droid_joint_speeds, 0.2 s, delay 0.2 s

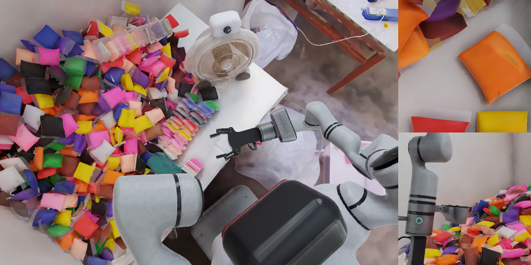R joints -4 105 -101 -57 -51 -81 52, 264 -95 126, 37 93 -5, 93 -37 1, 63. L joints -124 -107 54 -103 98 21 -135, 187 133 14, -12 -1 -99, 6 -100 0, 60. Camera 180 42 849, 21 -16 -97, -61 -79 0

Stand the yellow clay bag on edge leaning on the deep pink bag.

[0.00, 0.00, 0.00, 0.00, 0.00, 0.00, 0.00, 0.00, 0.00, 0.00, 0.00, 0.00, 0.00, 0.00, 0.00, 0.11]
